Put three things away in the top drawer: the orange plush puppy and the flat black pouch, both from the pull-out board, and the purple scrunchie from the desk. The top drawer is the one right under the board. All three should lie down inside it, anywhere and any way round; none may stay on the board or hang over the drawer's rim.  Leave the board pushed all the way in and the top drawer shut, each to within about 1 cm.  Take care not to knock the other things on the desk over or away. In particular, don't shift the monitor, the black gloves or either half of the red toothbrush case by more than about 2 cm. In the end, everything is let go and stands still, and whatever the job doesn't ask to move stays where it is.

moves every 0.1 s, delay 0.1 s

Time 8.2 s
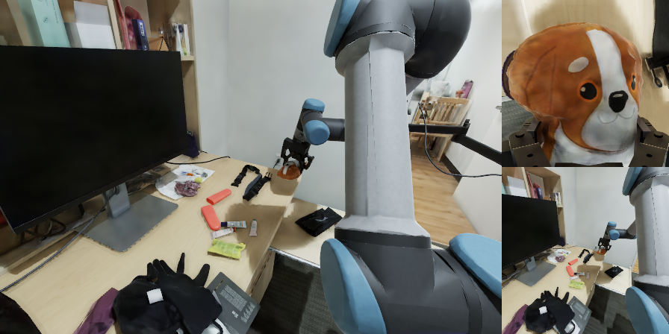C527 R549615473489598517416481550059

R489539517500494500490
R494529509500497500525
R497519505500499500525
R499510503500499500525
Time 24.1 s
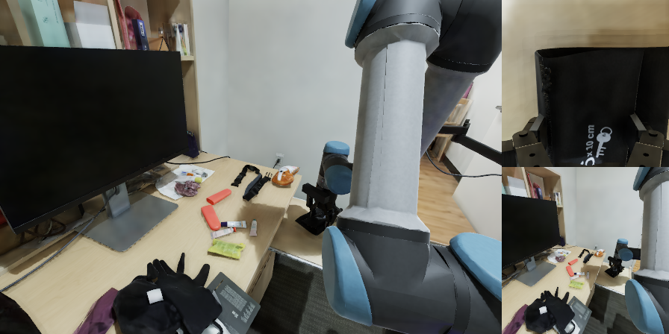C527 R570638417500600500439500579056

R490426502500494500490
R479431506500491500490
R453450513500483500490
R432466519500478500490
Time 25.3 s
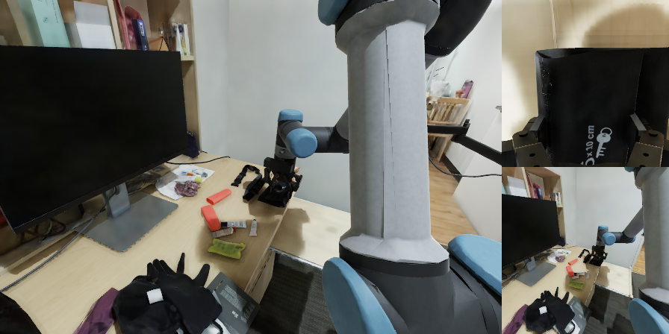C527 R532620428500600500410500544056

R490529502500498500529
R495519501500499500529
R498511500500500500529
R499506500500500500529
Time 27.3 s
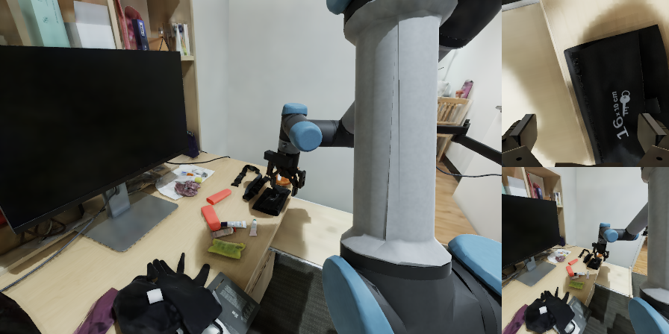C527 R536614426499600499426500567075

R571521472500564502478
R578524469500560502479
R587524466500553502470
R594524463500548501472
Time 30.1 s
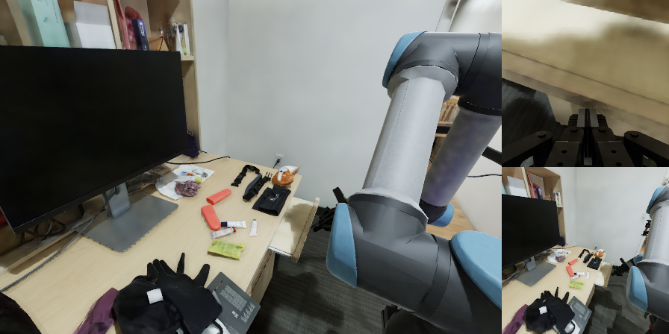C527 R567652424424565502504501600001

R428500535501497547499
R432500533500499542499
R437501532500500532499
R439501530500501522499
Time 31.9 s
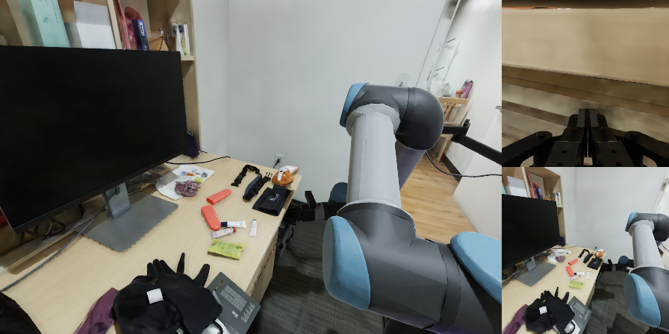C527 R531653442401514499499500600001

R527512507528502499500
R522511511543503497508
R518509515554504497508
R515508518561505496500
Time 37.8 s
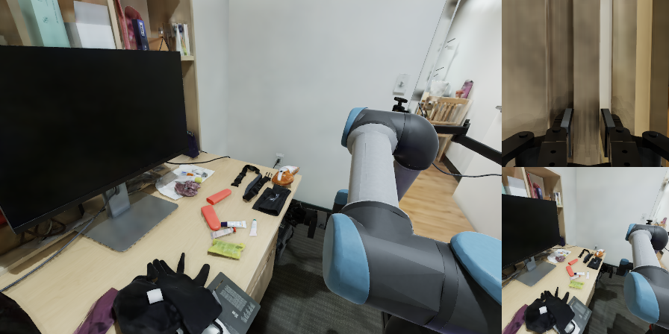C527 R540660459404500529500400500020

R571501465
R579501461
R583501459
R585500458
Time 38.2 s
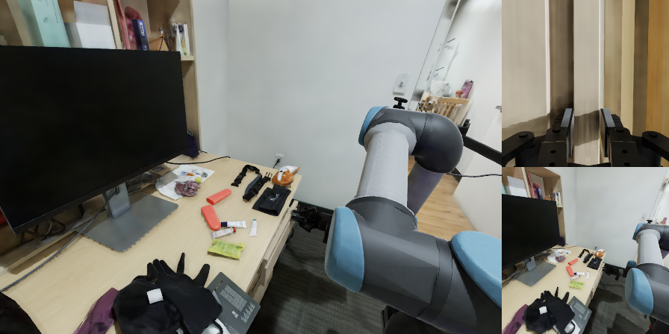C527 R556660452404500528500400500020

R586500457
R586500457
R587501457
R587500457
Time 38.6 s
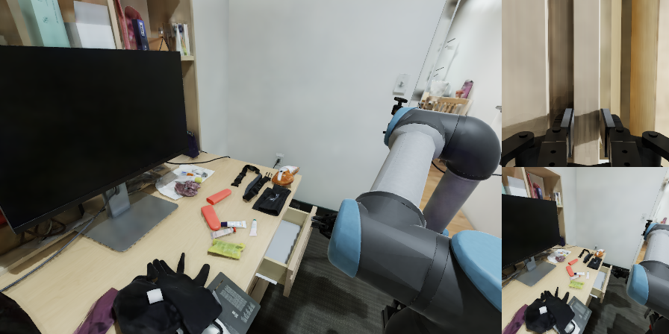C527 R576660442404500529500400500020

R587500457
R586500457
R586501457
R575501462
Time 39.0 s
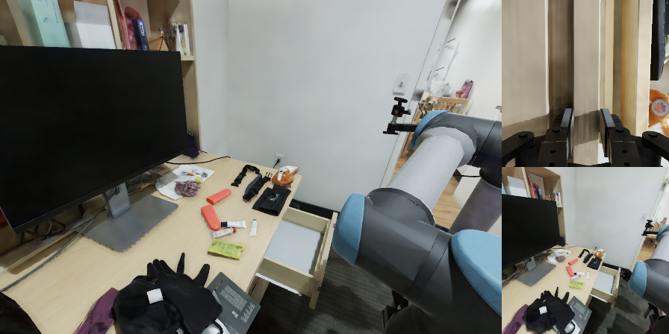C527 R597660432404500529500400500020

R564501467
R544501476
R528501484
R515501490
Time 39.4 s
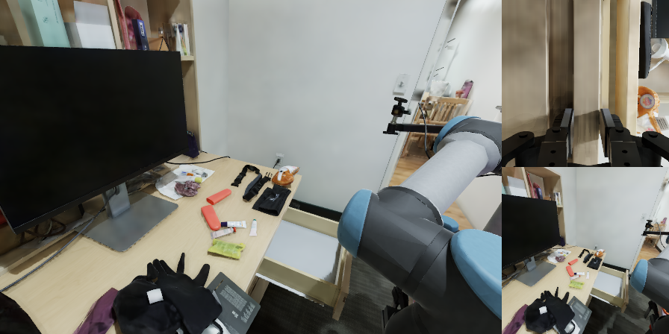C527 R613659425404500529500400499020

R507501494
R503501496
R501501497
R500501497
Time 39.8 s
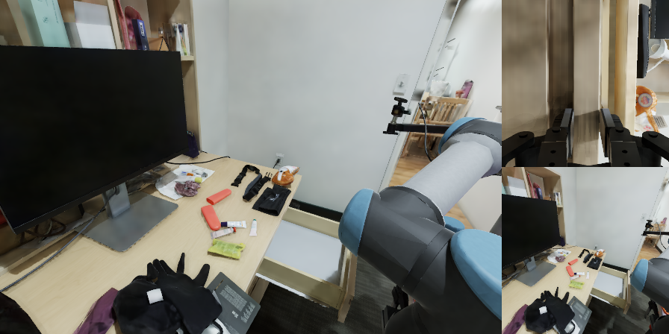C527 R616659423404500529500400499020

R500501498
R500501498
R500501498
R500501498
R500501498
R499501498
R499501498
R499501498
R500501497499500500514
R502501497499500500512
R506500494499500500512
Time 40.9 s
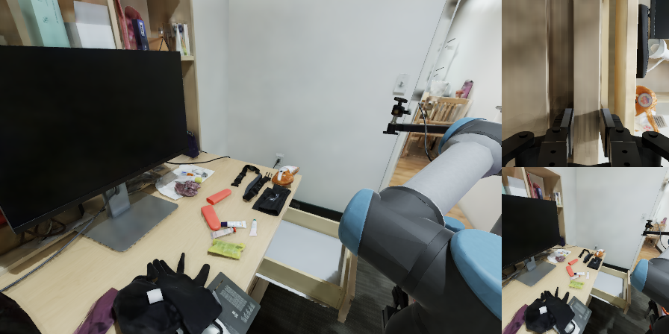C527 R616660423404500529500400500020

R511499492500500500512
R511490489498497492508
R511481488496495484500
R498465486493492469500
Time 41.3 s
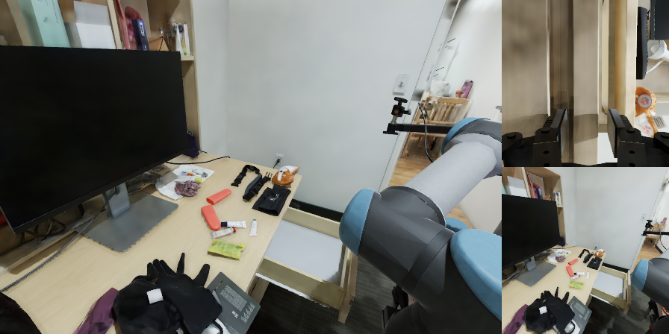C527 R617659421404502528498400501032

R486452485490490456500
R462446485487493445514
R441444486486497439514
R424445487486501435525
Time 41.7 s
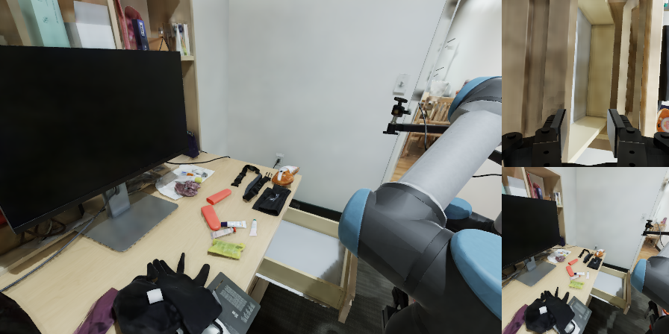C527 R615650418407533518468406507033

R412445487487504433525
R403444486486508434522
R398442484486512437521
R396441483486516441521
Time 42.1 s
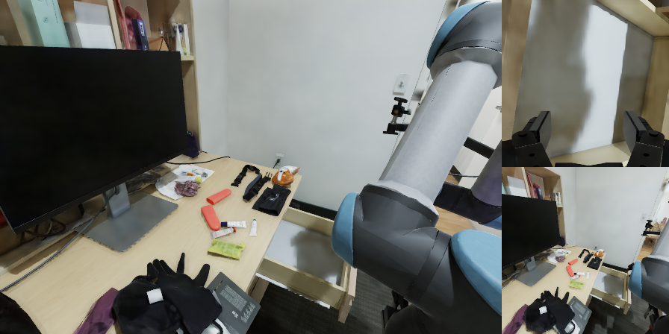C527 R596639415435575510427434517057

R397441482488518445520
R398443487489518452518
R399445493490517456517
R401449510494512469509
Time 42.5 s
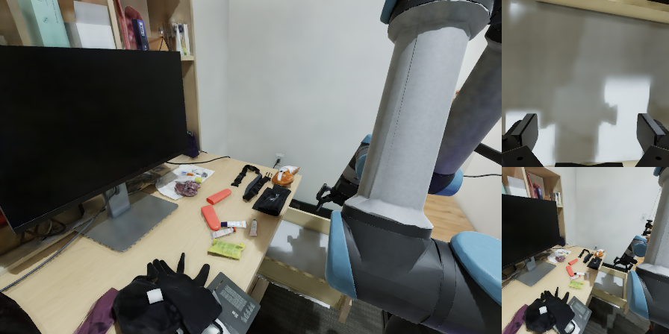C527 R571626411477597503408478534077

R402453526497508479507
R405457541500504488500
R407460550500501494500
R419478548
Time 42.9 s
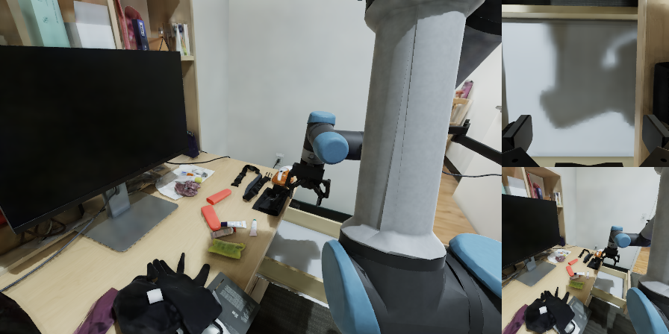C527 R549614415499600500409499541085

R430495543
R450514531
R466528521
R480526513
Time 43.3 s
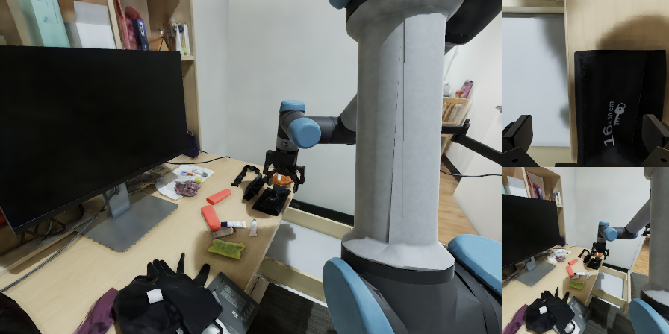C527 R532612426500600499409501541084

R489520507
R494512504
R496507503
R497504502
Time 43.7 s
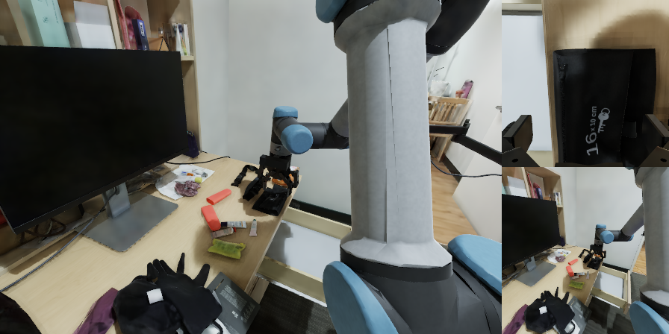C527 R529617428501600499409501541084

R497502502
R498501502
R498500501
hold
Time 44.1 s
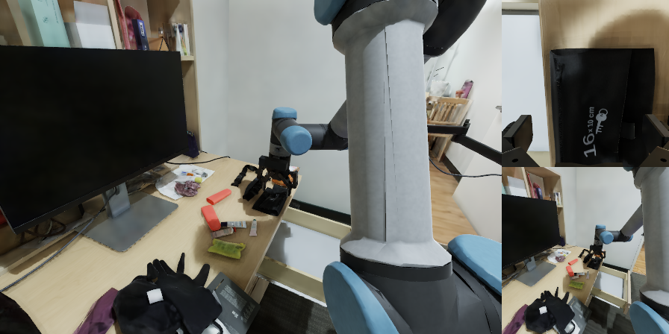C527 R528617428500600499409501541084

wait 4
R501512500
R502523500
R502530500
R502533499
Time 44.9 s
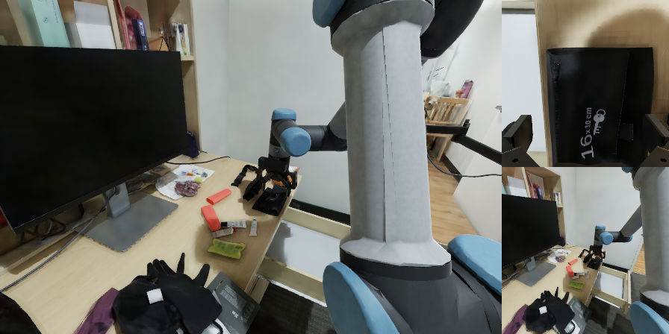C527 R528619429500600500409500541084

R502530499
R502527498
R503519498
R503513498
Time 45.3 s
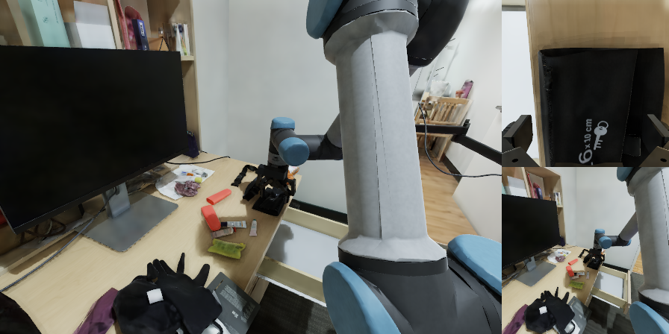C527 R528626429500600500409500541084

R503508498500500500460
R502506498500500500460
R502504498500500500460
R502503499
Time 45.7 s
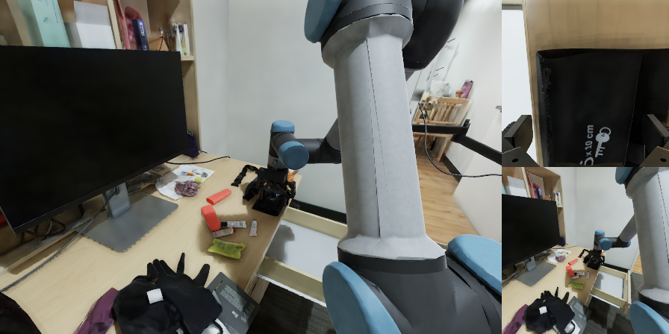C527 R528628429500600500409500541077

R502502499500500500460
R501501499500500500460
R501498498500500500460
R501498499500500500460
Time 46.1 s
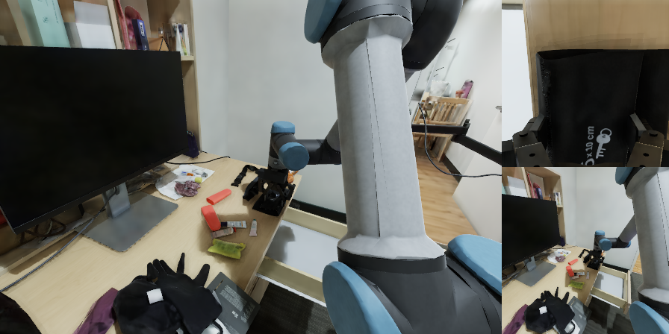C527 R528629429500600500409500541056

R501498499
R501498499
R501498499
R501498499
R501498499
R501498499
R501498499
R501498499
R500498499
R502481498
R503464497
R515453487
R526447478
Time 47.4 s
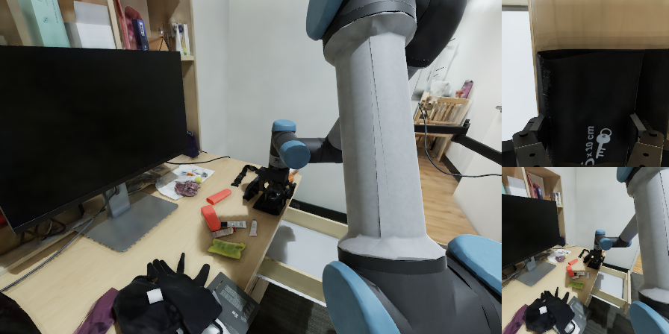C527 R529626428500600500409500541056

R546457461
R563470448500501500490
R571484440
R574495437
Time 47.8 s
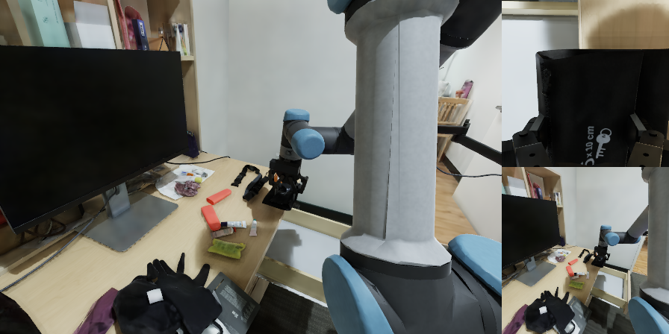C527 R538616420500600500409500541056

R561520447
R548543457
R529568473
R514588485
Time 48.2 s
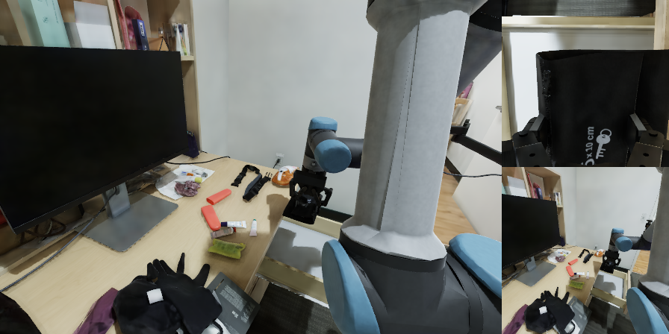C527 R554620407500600500409500542056

R502601494
R494609499
R487612503
R482613506
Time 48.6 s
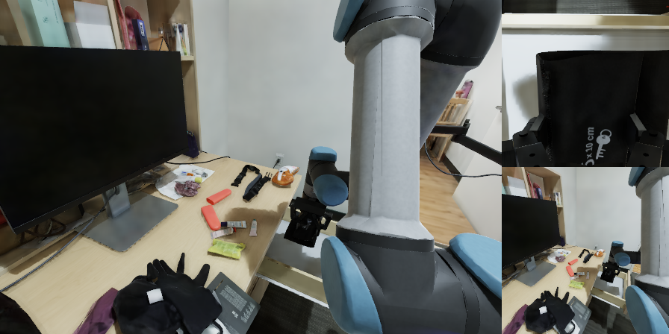C527 R556643404500600500409500542056

R482603507
R484593506
R488574505
R492558503
